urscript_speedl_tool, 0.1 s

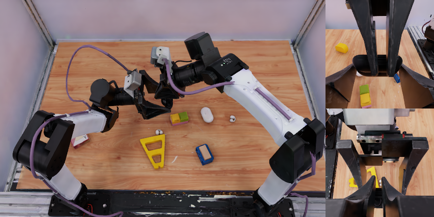R -34 664 440, -89 46 -1, 0 3 100, 12. L -7 708 445, 99 -13 -2, -2 -1 -100, 68. Camera 943, -2 86 50, 100 3 0

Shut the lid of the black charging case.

speedl(in_tool([-0.015, 0.003, -0.028, 0.00, 0.00, 0.00]), a=5) # right
rq_move(224) # right
speedl(in_tool([0.000, 0.000, 0.000, 0.00, 0.00, 0.00]), a=5) # left
rq_move(179) # left
